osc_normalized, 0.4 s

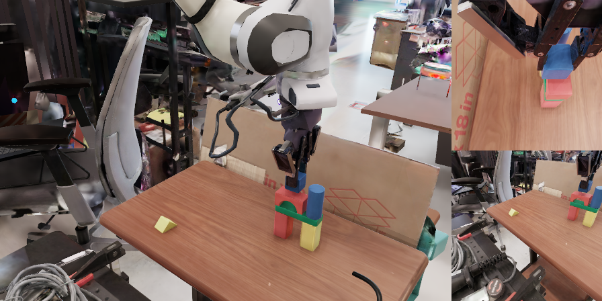R 641 -41 140, 2 -1 -100, -99 -10 -2, 30. Camera 52 -398 546, 66 60 -46, 67 -74 0

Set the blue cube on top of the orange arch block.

[0.000, 0.003, -0.002, 0.000, 0.000, 0.000, 1.00]
